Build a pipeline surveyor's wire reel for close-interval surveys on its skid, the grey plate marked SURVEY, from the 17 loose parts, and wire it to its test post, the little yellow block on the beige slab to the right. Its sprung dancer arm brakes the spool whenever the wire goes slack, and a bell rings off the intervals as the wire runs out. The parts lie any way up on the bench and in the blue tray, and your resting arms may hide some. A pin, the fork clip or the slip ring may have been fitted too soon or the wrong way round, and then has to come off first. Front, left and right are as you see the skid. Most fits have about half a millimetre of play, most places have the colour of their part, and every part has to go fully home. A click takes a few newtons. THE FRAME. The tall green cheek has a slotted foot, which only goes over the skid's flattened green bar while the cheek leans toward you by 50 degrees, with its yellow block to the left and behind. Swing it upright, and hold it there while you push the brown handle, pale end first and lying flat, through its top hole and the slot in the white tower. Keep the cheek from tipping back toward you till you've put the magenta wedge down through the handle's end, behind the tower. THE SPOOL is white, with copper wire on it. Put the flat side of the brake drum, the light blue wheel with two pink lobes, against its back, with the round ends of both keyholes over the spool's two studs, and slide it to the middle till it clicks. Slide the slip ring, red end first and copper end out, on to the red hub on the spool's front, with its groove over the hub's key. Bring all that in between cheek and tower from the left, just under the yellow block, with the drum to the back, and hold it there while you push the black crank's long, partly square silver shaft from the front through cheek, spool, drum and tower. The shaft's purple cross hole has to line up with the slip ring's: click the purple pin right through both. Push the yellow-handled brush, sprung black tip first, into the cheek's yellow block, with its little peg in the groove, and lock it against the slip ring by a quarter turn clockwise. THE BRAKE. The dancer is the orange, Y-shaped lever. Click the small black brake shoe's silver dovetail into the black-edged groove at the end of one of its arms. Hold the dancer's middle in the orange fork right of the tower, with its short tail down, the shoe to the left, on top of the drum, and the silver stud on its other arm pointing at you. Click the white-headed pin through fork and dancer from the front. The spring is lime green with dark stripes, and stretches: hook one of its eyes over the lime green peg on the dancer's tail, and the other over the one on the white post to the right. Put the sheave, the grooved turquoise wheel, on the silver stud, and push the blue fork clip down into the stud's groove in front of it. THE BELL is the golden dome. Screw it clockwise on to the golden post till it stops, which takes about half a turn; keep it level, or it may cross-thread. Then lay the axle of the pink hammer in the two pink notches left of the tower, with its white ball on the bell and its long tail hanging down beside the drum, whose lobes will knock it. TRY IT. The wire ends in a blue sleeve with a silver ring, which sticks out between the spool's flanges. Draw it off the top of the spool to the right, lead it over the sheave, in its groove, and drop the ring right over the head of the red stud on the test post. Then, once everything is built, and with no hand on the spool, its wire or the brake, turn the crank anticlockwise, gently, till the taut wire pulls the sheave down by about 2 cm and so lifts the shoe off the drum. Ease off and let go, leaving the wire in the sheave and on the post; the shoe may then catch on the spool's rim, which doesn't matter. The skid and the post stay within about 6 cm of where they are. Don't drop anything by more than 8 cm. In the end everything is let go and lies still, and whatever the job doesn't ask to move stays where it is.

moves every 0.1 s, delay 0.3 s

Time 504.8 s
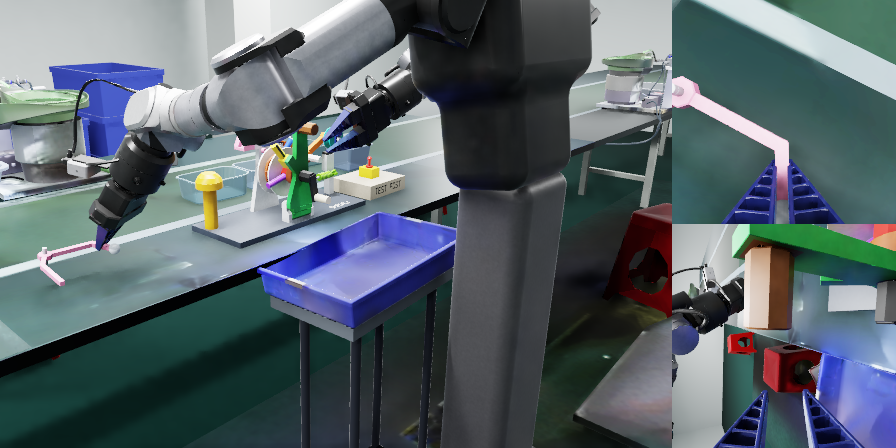C519 R497569568420543457526588540028e603514637 L395606515443580518524495597010e478527459

hold
L499495505500502502490e498496499
L497480518502508506490e496486495
L502464535503517511491e493473489
L517457547505524512490e493462485
L542463551505528508490e494455484
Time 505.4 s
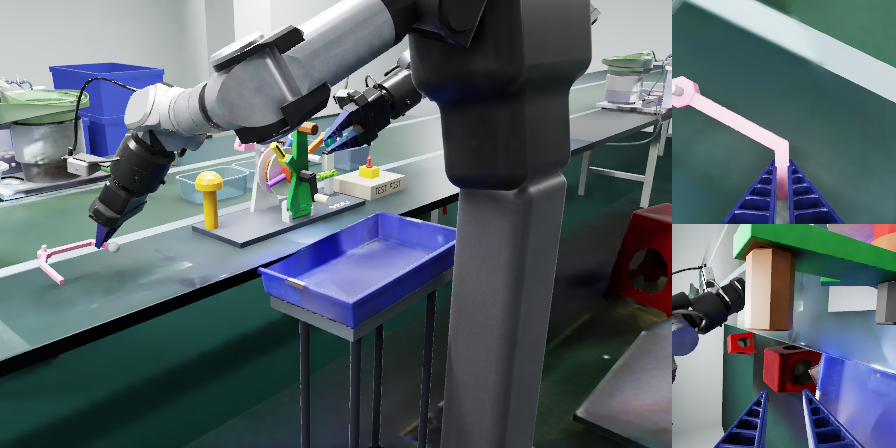C519 R497569568420543457526588540028e602514637 L394602518441578522529495596010e477523458

L565474543504529503490e497450485
L581486531504528497490e500450488
L585495517502524492490e503455491
L573500505501518491490e504465494
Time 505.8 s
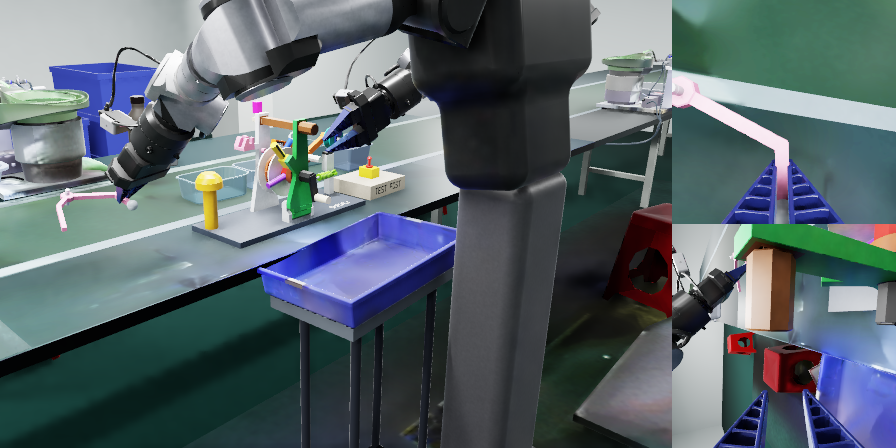C519 R497569568420543457526588540028e602514637 L405587535442568546558494582010e475509453

L547500500501510493490e503479497
L519502498500504497490e501492499
L505502499
hold
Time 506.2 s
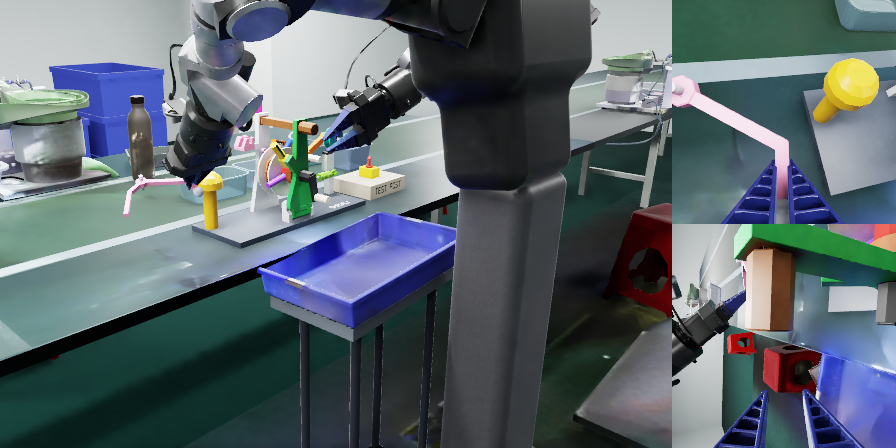C519 R497569568420543457526588540028e602514637 L437584541467570563579484559010e476492449

hold
hold
L512500506500506501490e499500501
L545500520502521502490e499500502
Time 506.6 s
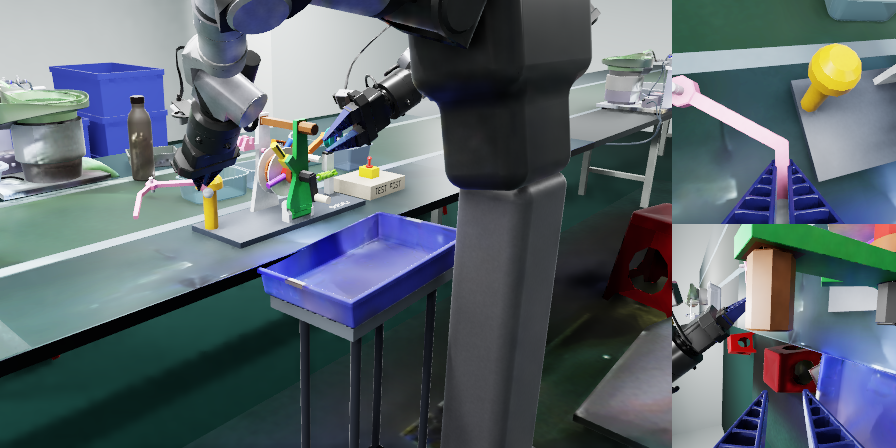C519 R497569568420543457526588540028e602514637 L438584541468570563579483559010e476491449

L587497531506538503491e498500503
L617492529510547503490e498499503
L626485517513548501490e498499503
L611481504513540499490e499499502
L571485497509525499491e500499501
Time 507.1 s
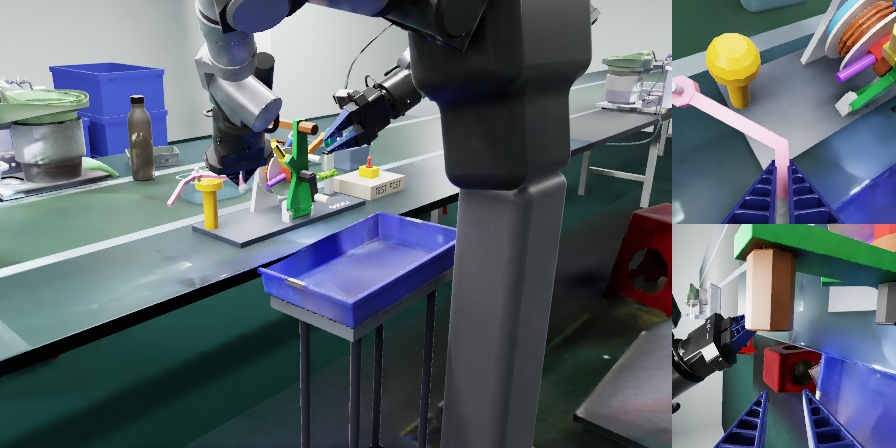C519 R497569568420543457526588540028e602514637 L469583551499563577598486513010e476491450

L528493497504509499491e500499500
L505499499
hold
hold
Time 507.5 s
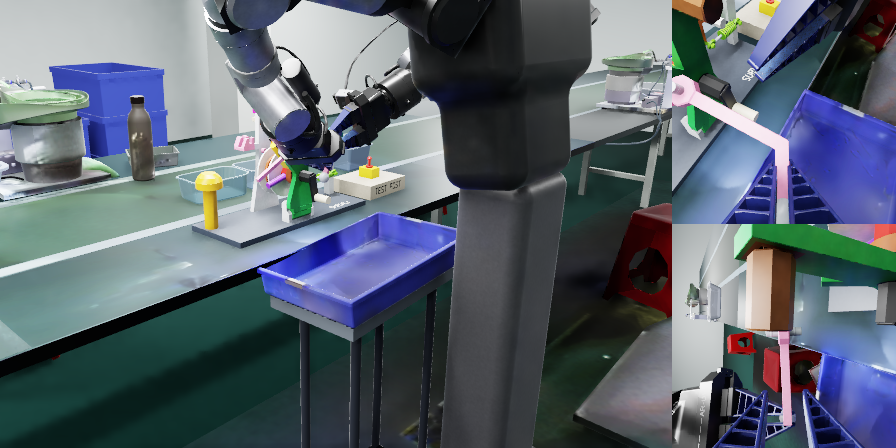C519 R497569568420543457526588540028e602514637 L500577552531553579595486473010e475490450

hold
R496502498
R492504496501499500500
R494503496
R495503497
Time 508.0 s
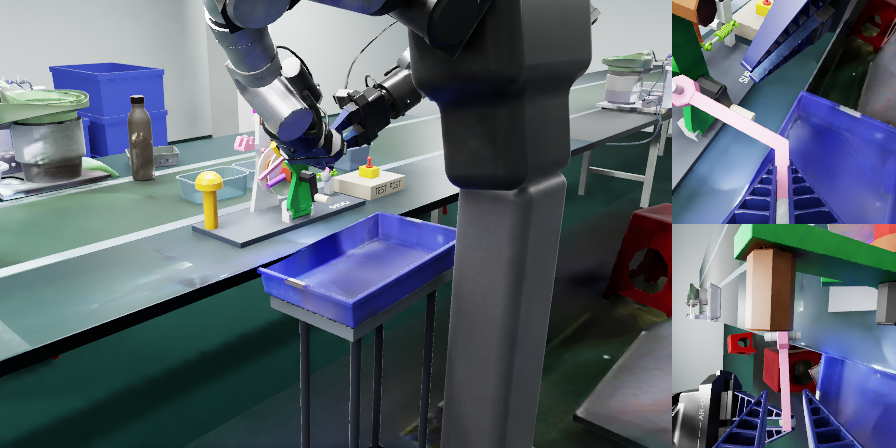C519 R496569568420543458526588540028e602514637 L500577552531553579595486473010e475490450

R494505497
R494504496
R494504497
R494504497
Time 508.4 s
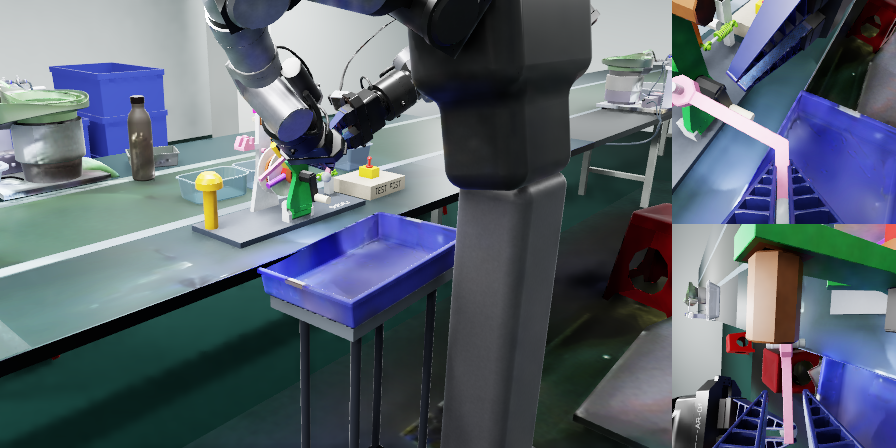C519 R494570566420543457525588541028e599515637 L501577552531553579595486473010e475490450

R495504497
R496504497
R496503497e493498499
R497503498e493498499
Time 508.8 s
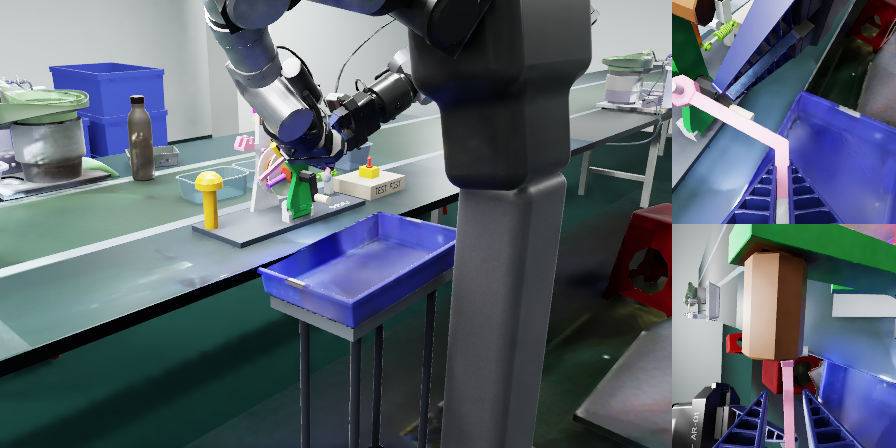C519 R491571565420543457525588541028e596516636 L501577552531553579595486473010e475490450

R497503497
R497503497
R497503497
R498503498
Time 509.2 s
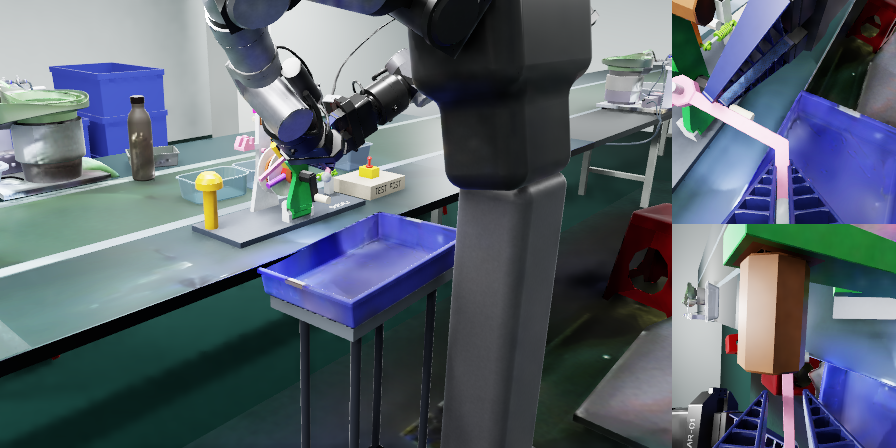C519 R490572565420543457525588541028e594516636 L501577552531553579595486473010e475490450

R499502499
R499502499
R498503498
R497503497
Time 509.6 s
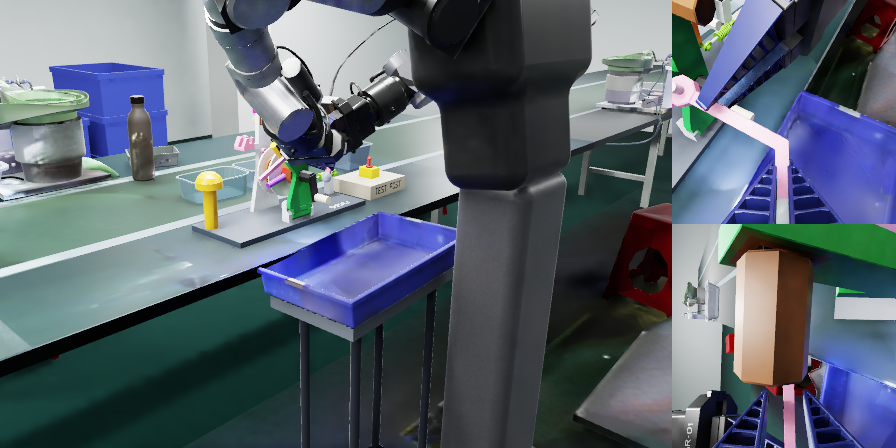C519 R489572564420543457525588541028e593517635 L501577552531553579595486473010e475490450

R497503498
R498503498
R498503498
R497503497
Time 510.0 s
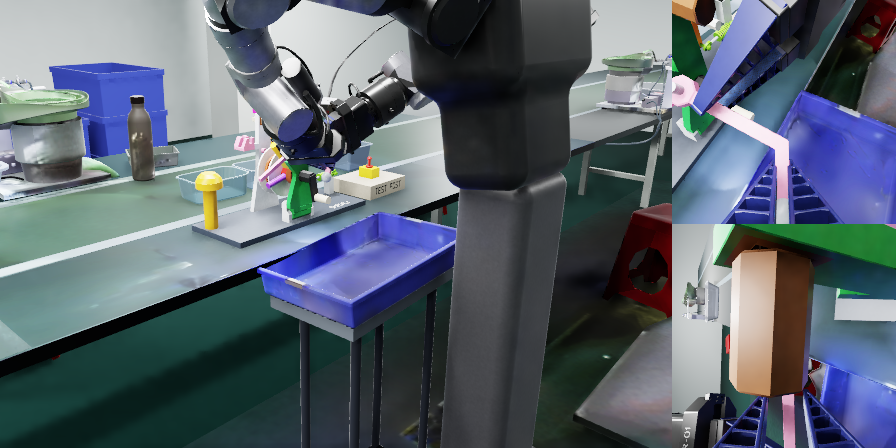C519 R488573563420543457525588541028e592517635 L501577552531553579595486473010e475490450

R498502498
R500502499501500500473
R501502500501500500473
R501501498500500500486
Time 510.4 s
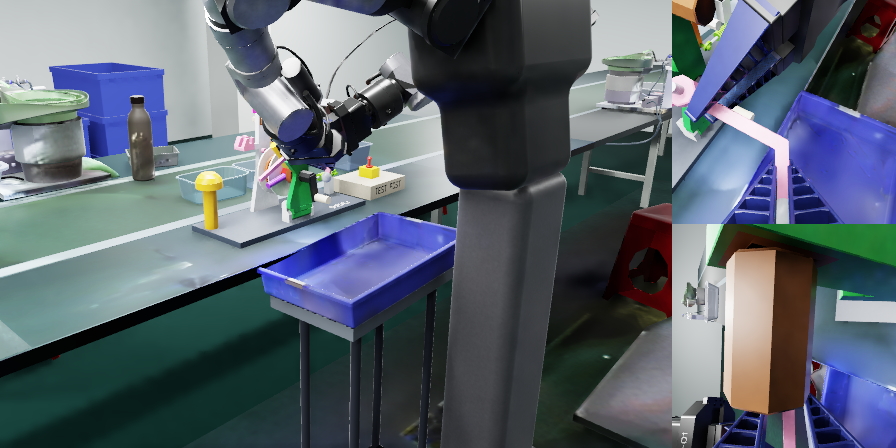C519 R486574563420543457525588541028e591518634 L501577552531553579595486473010e475490450

R501500498499500500493
R501500498499500500493
R500500498500500500493
hold
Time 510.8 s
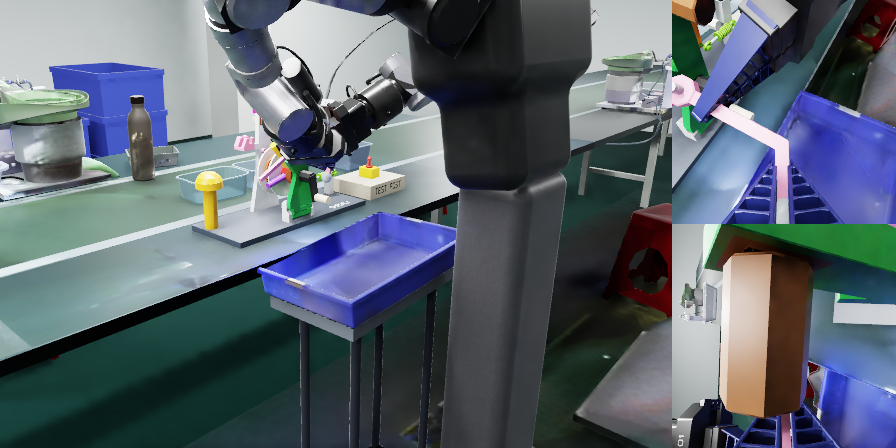C519 R486574563420543458525587542008e591518634 L501577552531553579595486473010e475490450

hold
hold
hold
hold
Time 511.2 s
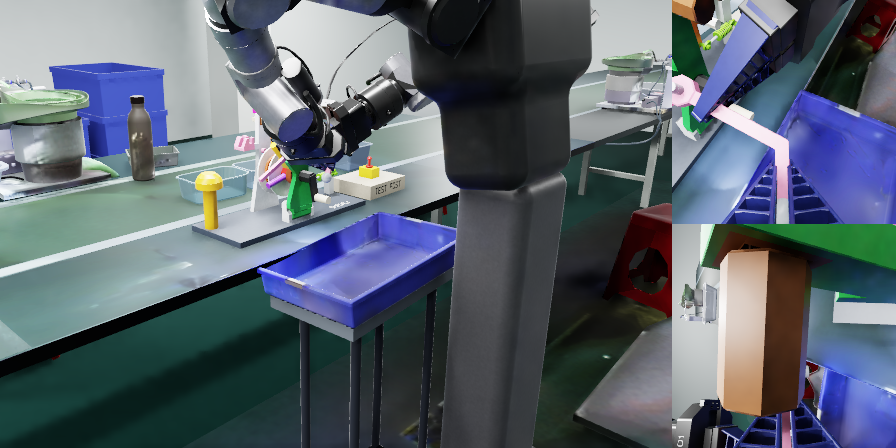C519 R487574563420543458525587542008e591519634 L501577552531553579595486473010e475490450

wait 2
L500499500500500501516
L500499500500500501516
L500500500500501500513
R499501505
R500501504
R500501503
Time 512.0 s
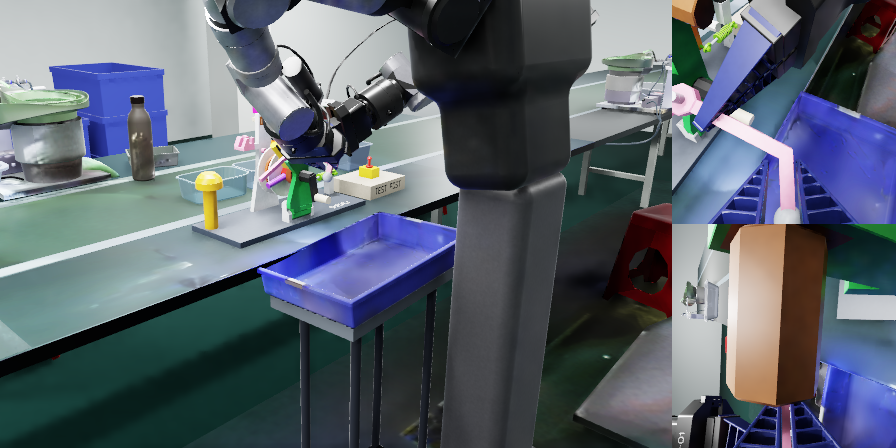C519 R487574561420543457525588541008e591519634 L501577552531552579595486472025e475490450

hold
L498496496
L496493491
L496493488
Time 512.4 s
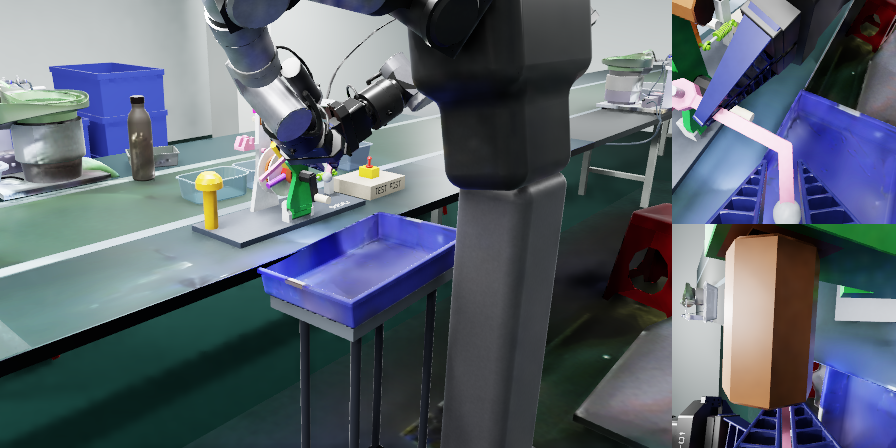C519 R487574562420543458525587542008e591519634 L501577552531553579595486472025e475489450

L496493488
L498495492
L497495492
L497493490
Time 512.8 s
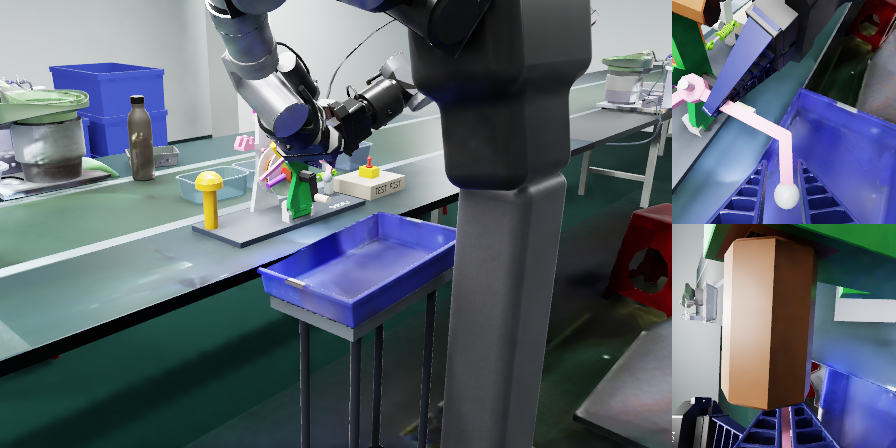C519 R487574562420543458525587542008e591519634 L499574548531553579595486472025e477486449

L495493489500499500500
L496493488
L498496492
L500499496
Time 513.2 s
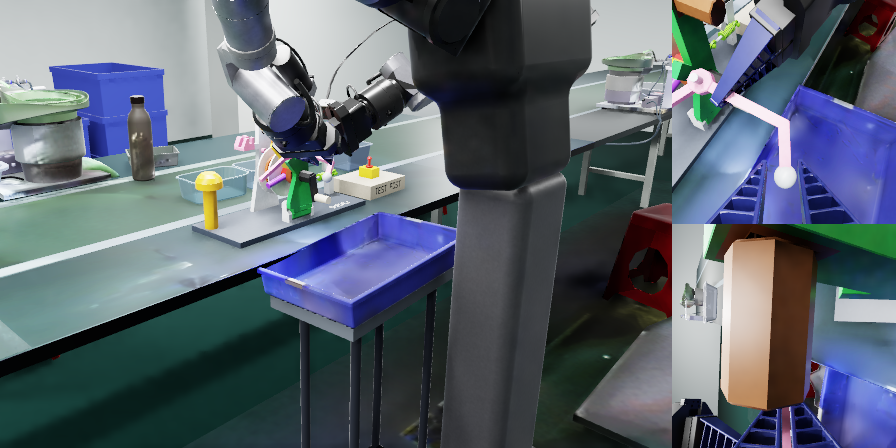C519 R487574562420543458525587542008e591519634 L497572544530553579595486473025e479480448

hold
hold
hold
hold
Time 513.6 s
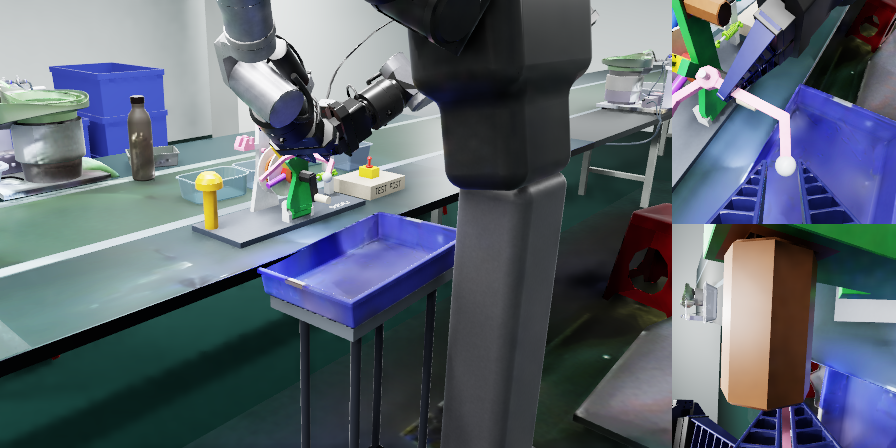C519 R487574562420543458525587542008e591519634 L497570542530553579595486473025e480478448

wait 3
L502501501e499502500
L509502503501502499500e497507501
L518504506503505498500e495514501
L527505509505506498500e494521500
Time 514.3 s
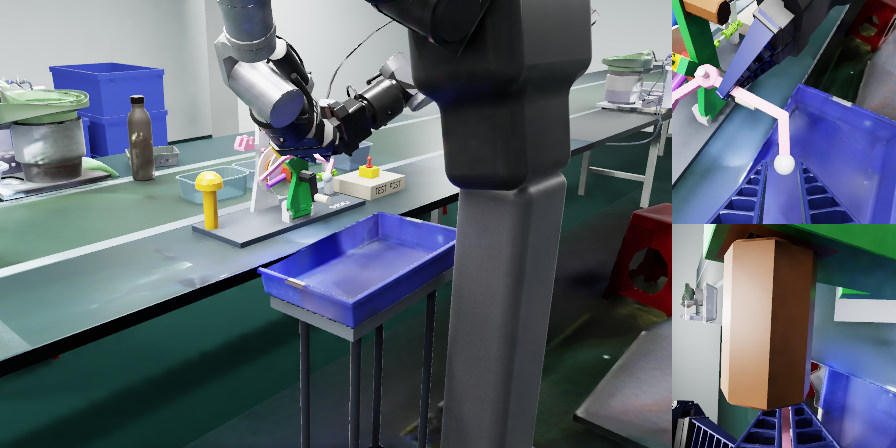C519 R487574562420543458525587542008e591519634 L497570542530553579595486473025e480478448

L532505511507507499500e495527498
L536502513509506498500e498533495
L535498516511505498500e502537492
L533494517512503499500e508540489
